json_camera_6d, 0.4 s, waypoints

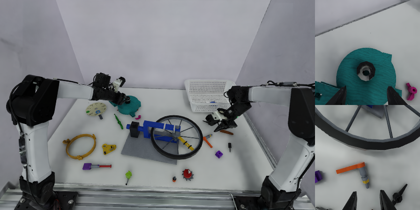R 289 112 762, -48 64 59, -24 -75 62, 32. L -207 -44 885, 39 5 92, 85 37 -38, 50. Camera 666, 2 -75 -66
{"right": {"position": [0.289, 0.112, 0.762], "rotation": [-0.841, -0.153, -0.519, -0.244, -0.749, 0.616], "gripper": 0.032}, "left": {"position": [-0.207, -0.044, 0.885], "rotation": [0.357, -0.929, -0.100, 0.848, 0.367, -0.383], "gripper": 0.050}}

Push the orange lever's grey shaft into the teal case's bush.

{"right": {"position": [0.283, 0.137, 0.781], "rotation": [-0.758, 0.023, -0.651, -0.497, -0.666, 0.556], "gripper": 0.033}, "left": {"position": [-0.207, -0.045, 0.885], "rotation": [0.358, -0.928, -0.102, 0.848, 0.369, -0.382], "gripper": 0.050}}
